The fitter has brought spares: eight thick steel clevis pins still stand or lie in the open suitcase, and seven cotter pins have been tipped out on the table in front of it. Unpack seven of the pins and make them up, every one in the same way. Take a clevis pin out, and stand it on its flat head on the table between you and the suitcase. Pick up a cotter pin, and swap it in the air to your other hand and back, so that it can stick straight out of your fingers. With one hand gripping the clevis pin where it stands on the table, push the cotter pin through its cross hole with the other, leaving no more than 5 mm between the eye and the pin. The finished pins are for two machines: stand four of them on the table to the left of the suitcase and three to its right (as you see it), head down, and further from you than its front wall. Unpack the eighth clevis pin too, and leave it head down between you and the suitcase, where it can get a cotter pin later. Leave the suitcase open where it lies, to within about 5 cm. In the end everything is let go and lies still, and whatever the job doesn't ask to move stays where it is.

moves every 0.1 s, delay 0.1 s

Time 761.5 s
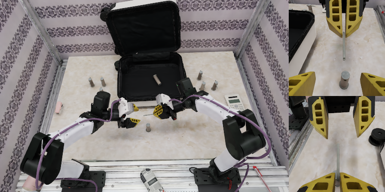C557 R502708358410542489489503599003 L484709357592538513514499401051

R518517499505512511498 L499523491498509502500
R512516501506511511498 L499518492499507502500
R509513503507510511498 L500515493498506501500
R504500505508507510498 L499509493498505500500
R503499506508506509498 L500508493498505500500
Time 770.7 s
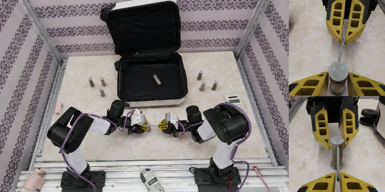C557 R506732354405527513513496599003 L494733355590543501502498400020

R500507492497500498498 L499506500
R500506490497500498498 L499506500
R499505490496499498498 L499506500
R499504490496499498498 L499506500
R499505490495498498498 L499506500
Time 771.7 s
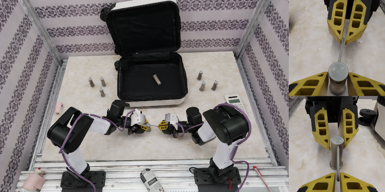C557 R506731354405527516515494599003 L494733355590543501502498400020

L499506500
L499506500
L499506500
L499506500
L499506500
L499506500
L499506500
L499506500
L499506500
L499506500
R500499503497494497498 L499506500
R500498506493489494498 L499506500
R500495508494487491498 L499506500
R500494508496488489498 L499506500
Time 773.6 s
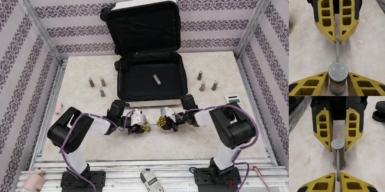C557 R504730356408539493494504600003 L494733355590543501502498400020

R495493505505500496498 L499506499
R491492505505500498498 L499506499
R489492506506501498498 L499506499
R488493506505501498498 L499506499
R487493506504501499498 L499506499
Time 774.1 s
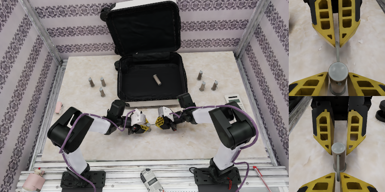C557 R502730355410542492492503600003 L494733355590543501502499400020

R486493506504502499498 L498506499
R487493506503502500498 L498506499499500503490
R487493507503502500498 L498506499498500503490
R489493507503501500498 L498506500498499503490
R489493507503501501498 L498506500498499503490
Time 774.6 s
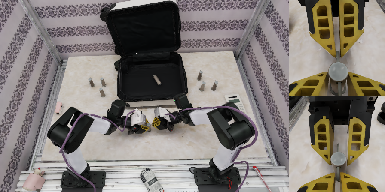C557 R498730355411544492493503600003 L494733355590543501501499400020

R488493507503501501498 L498506500498499503490
R488493507503501501498 L498506500498499503490
R490493508504501501498 L498506500498499503490
R490493508504500501498 L498506500498499502490
R490493508505500502498 L498506499498500502490
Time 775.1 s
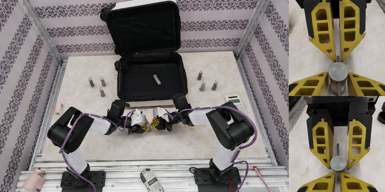C557 R497730355411544493494504600003 L494733355590543501501499400020

R490493508505500502498 L498506499498500502490
R491493508505500502498 L498506499498499502490
R491493508505500502498 L498506499498499502490
R490493508506500502498 L498506500498499502490
R490493508506500502498 L498506499498499502490
R491493508506500502535 L497495499498500498490
R491493508506499502535 L495485499498500494490
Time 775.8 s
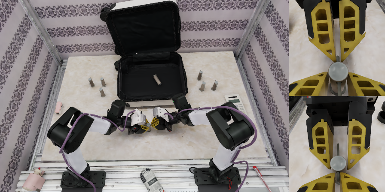C557 R497730355411544492494505600009 L494733355590543501501499400020

R499493508506500501522 L495486499498499495490
R510493511505501501500 L497486498498500495490
R520490513504503500500 L497486498499500495490
R526485513503504500500 L497486498499501495490
R521470514501506499515 L497486498499501495490
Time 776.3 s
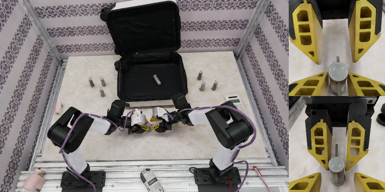C557 R498730356411545494494502600036 L494733355590543501502498400020

R513455515501508500515 L497486498499501495490
R507460511502506500507 L498486498500501495490
R504462513499509498500 L499482498501501492490
R503467515496512496500 L502477499502502489490
R501464518496514495500 L503473500504502487490
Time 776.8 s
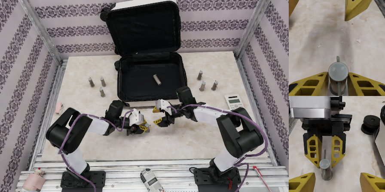C557 R500718361410544500500499600050 L492732354591542501504494400020

R501461525497517495500 L503463503506502482490
R502463529496519495500 L503453506508501477490
R507475535495522494500 L497447510511498477490
R512486538495523494500 L492444513513496478490
R515495541496523493500 L483448515514492483490
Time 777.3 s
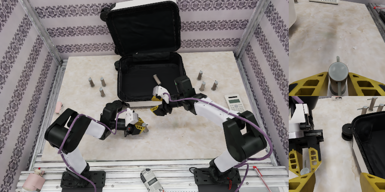C557 R498706372413547515518501598050 L489728353595530504509487401020

R517500545496523493500 L477451517515489487490
R518504548496524493500 L472455518515487491490
R520505549495524493500 L470460518514485493490
R522503551496525494500 L469465519513484496490
R522501552497525494500 L468469519511483497490
